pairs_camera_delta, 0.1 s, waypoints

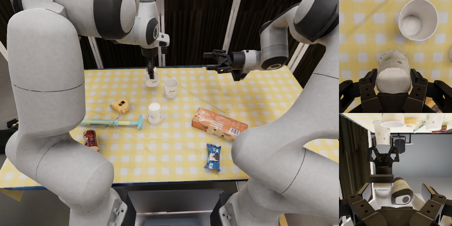R 162 -227 884, -100 2 -1, 2 75 -66, 85. L -86 -201 990, 1 65 76, 2 76 -65, 56. Camera 739, -1 -65 -76

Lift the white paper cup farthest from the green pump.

R: position x=-1 y=+0 z=+0 rotation rx=+0.2 ry=+0.4 rz=-0.4 grip=+1 | L: position x=+0 y=-3 z=-5 rotation rx=-0.3 ry=+0.2 rz=-0.3 grip=-1
